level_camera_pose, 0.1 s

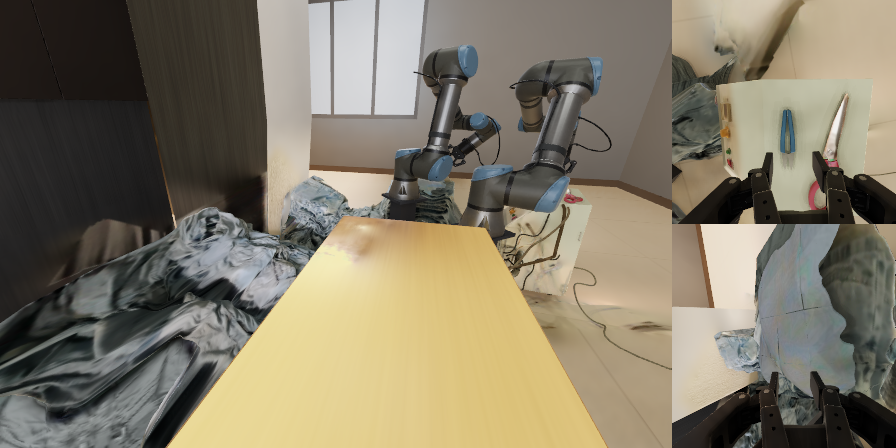R 625 308 1683, -63 71 32, 63 71 -32, 40. L 1099 341 1441, 8 100 4, 91 -5 -41, 48. Camera 975, 0 38 93, 100 0 0
R656577671437571532563571468040 L775585610508600504591495459048

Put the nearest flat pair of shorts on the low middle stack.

R660562669437571532563571468040
